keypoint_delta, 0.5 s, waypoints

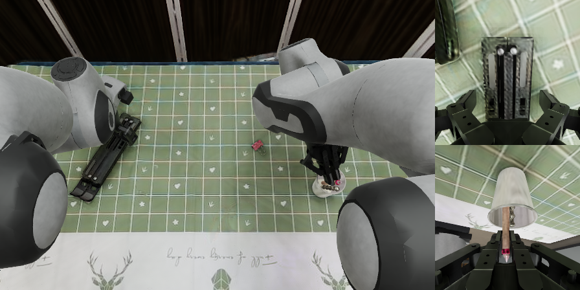R 271 749 223, 36 68 -64, 87 1 49, 9. L -296 847 375, -1 100 0, 90 0 -43, 85. Camera 871, -1 93 38, 100 1 0

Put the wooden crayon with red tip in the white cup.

R500510501508504508492503499
